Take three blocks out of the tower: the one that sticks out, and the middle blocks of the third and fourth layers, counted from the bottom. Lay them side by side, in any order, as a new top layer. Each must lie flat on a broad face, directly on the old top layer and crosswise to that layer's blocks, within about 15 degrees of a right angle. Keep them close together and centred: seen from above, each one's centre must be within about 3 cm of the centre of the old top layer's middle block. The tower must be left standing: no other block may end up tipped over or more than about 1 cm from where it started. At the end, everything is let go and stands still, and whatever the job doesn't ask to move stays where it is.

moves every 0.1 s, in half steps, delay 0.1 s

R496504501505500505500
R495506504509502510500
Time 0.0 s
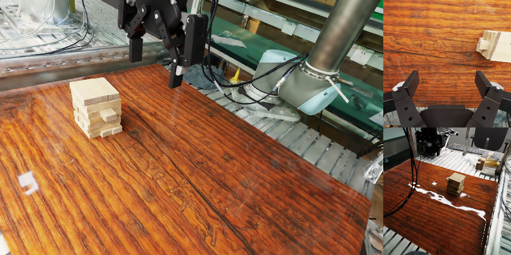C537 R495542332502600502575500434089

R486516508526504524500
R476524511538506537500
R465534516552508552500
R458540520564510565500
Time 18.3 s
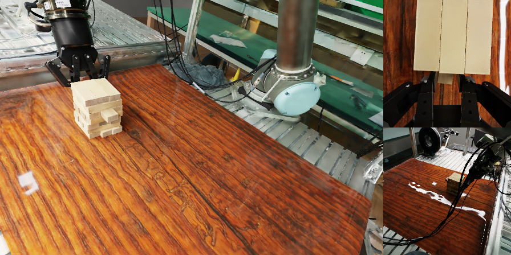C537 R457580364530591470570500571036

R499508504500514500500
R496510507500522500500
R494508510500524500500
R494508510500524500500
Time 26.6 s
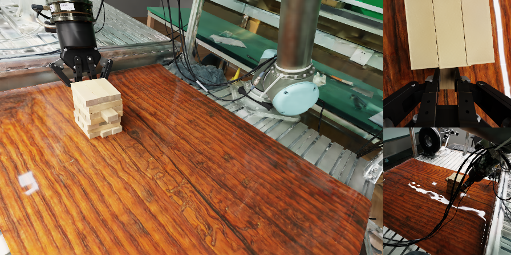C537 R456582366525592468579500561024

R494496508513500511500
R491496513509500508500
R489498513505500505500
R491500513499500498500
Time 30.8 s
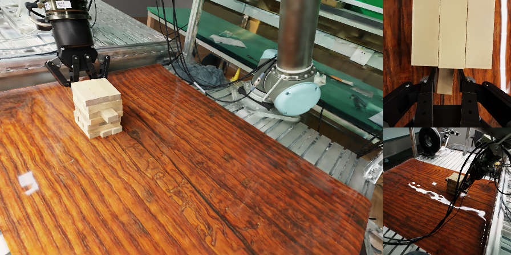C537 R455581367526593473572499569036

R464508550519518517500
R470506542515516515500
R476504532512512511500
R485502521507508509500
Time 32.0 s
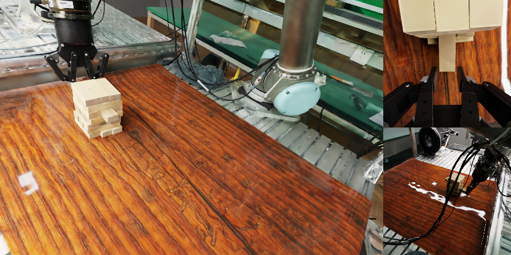C537 R450583374515597481579500561036

hold
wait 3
R499500498500500500488
R499500498500500500488
R499500498500500500488
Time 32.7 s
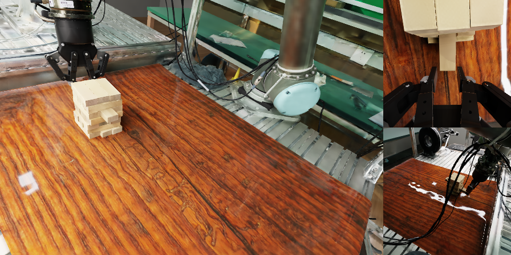C537 R450583374515597481579500561036

hold
R499498498502500501494
R499498498505500503500
R500494500510500507500
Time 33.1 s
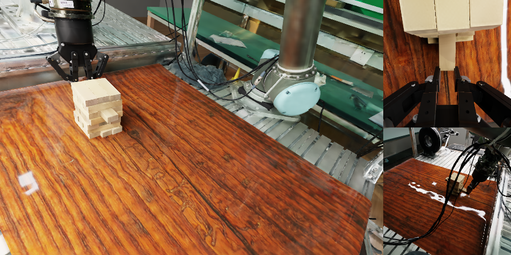C537 R450583374515597481579500561025

R498490501515500510500
R501488502518500513500
R501488502521500517500
R501486502523500516500
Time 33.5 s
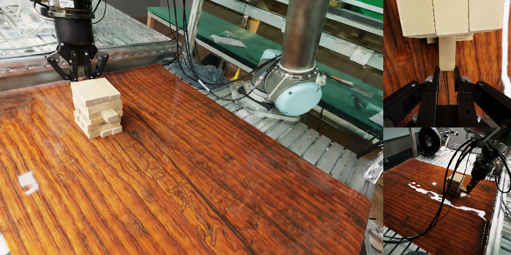C537 R450582374512598485579500561025

R501486502524500518500
R501488502521500517500
R501490502518500513500
R501494504513500511500
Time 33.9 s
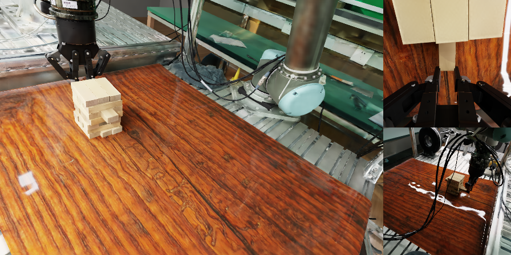C537 R450580374504600496579500561025

R499496504509500508500
R496498509506500507500
R493498512505500505500
R490498517505500505500
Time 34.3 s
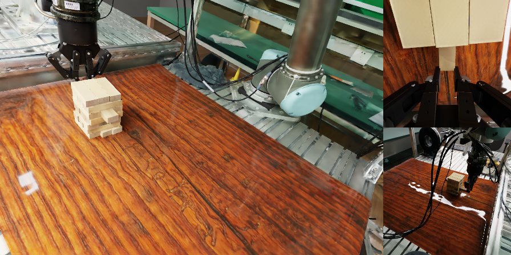C537 R449580375500600501579500561025

R487498520
R485498521
R486498523
R481498528
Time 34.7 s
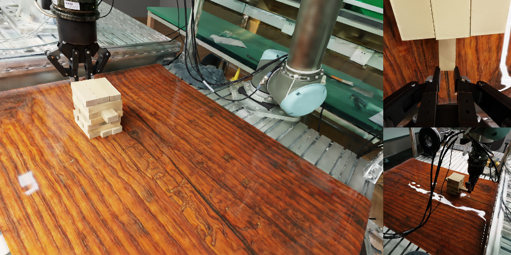C537 R448579376498600502579500561025

R478498531
R473492537499494498500
R472486541499488496500
R474464541495466489500
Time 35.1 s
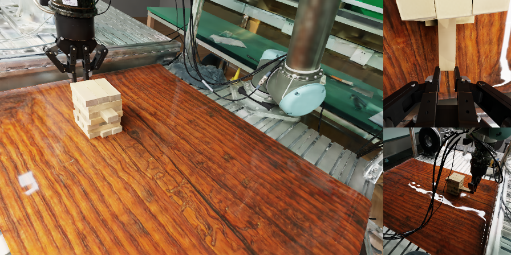C537 R445578379498600503579500562025

R477444536491446484500
R484418525485416477500
R492398515482394472500
R505396488484380471500
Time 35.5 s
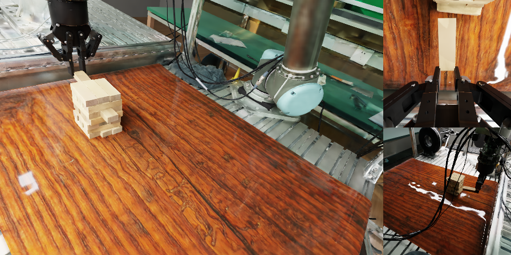C537 R442572383503600500564498576025

R517400466486374473500
R533422434490376480500
R546442406494378485500
R553466387497382490500
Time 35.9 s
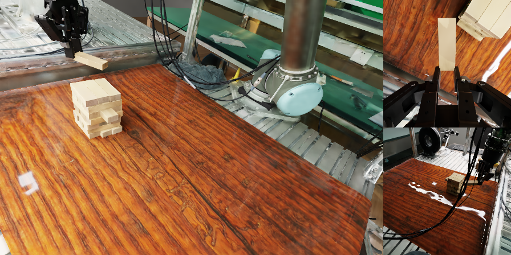C537 R444560380514599499519499598025

R558482375498384494500
R561498370499388496500
R561508370499390498500
R553518387499404498500
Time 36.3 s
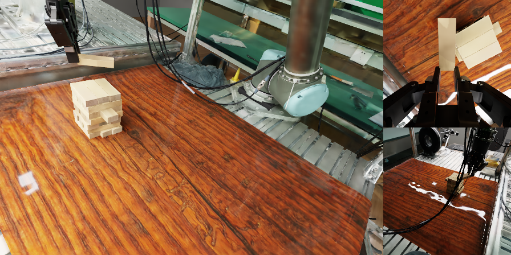C537 R450557365516599505471500596025

R545522402501418498500
R532524431501442498500
R522524454501460498500
R514518475500478500500
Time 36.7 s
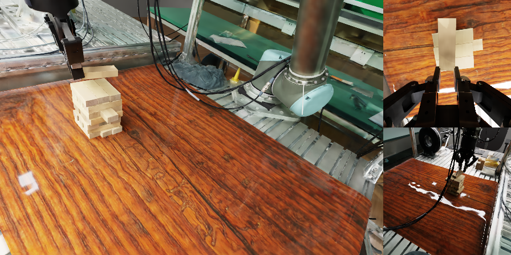C537 R455558354514599510441500581025

R509514487500488500500
R505510495500494500500
R504504499
hold
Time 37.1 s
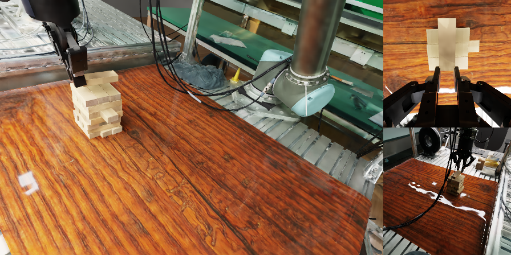C537 R457560351513598512434500575025

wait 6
R498502501
R498504501
R498508499501498498500
R498512499
R497516497
R497518497503498497500
R497518497
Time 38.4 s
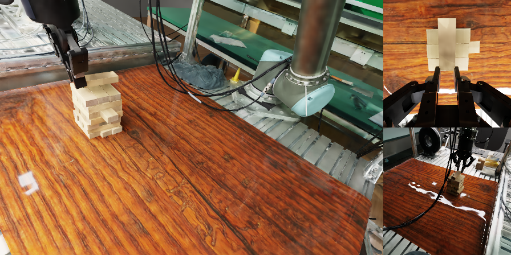C537 R457561351513598512433500574025

R499516496
R499512498
R499510498
R499508498
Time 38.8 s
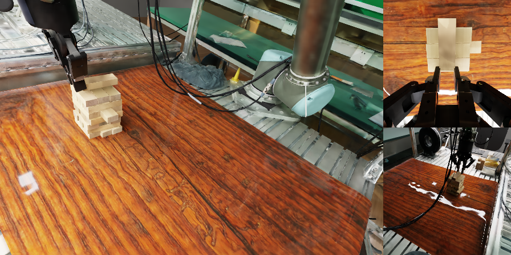C537 R457563351514598513433500574025

R499506498
R499506498
R501504498
hold
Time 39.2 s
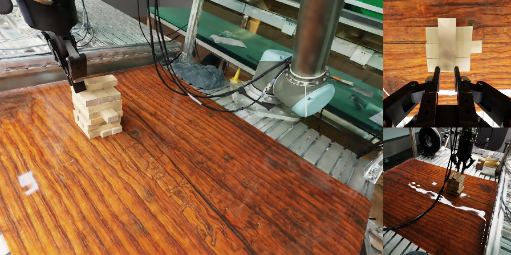C537 R456563350514598513433500574025

hold
hold
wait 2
R501498502498498501512
R501498502498498501512
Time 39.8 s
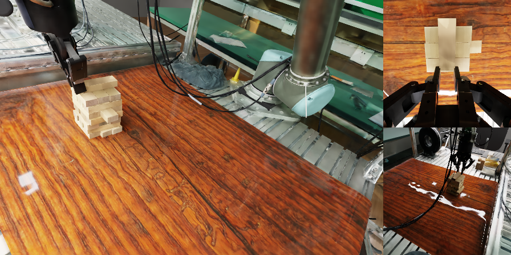C537 R457564350514598514432499574025

R499498502498500501512
R500498500500500500512
R498490501500500500506
R498484499
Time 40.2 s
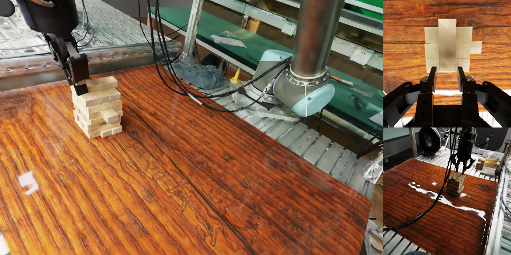C537 R457564350514598513432500573037

R500466500499500502500
R502452501495500504500
R519444515487498514500
R533438530479498521500
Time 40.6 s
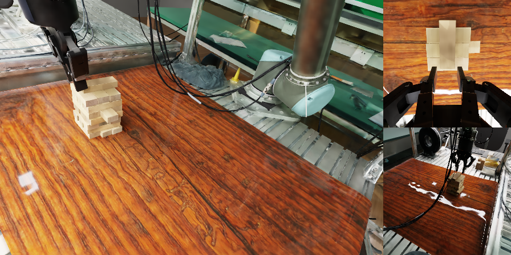C537 R457562350514598513432500573036

R561452553468496534500
R583466572458496543500
R599488584454494549500
R607504592450494552500
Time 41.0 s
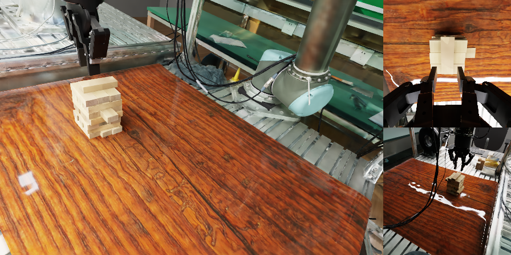C537 R463554356501600500431501572036

R596534581457494546500
R581556566463494540500
R551588540475496528500
R528610519483498519500
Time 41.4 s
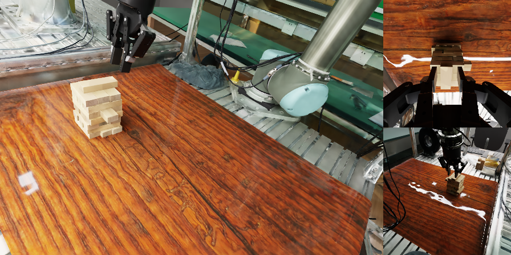C537 R473556365484597483429501571036

R509618504491500511500
R496620495495500505500
R493600491
R493582491
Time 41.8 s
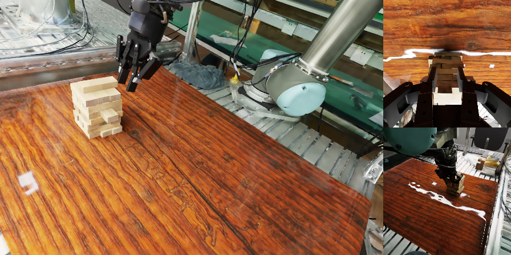C537 R476570367476594476429500570036

R496554493
R498534494
R499520496
R499512498
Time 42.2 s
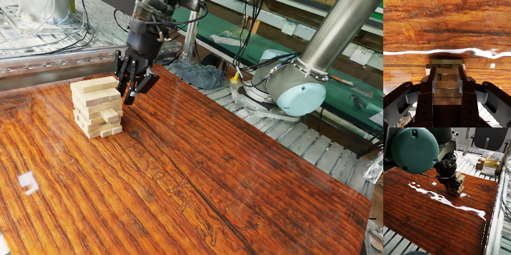C537 R475577367476594476429500570036

R499508498
R500504500
hold
hold
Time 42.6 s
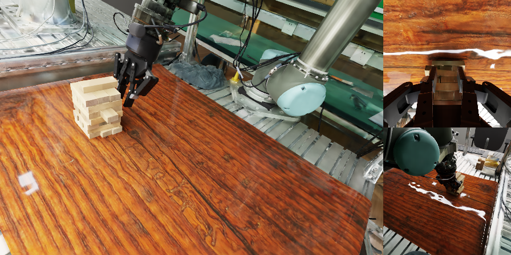C537 R475578366476594476429500570036

hold
hold
R499498498500500500464
R499498498500500500464
R497500497500500500464
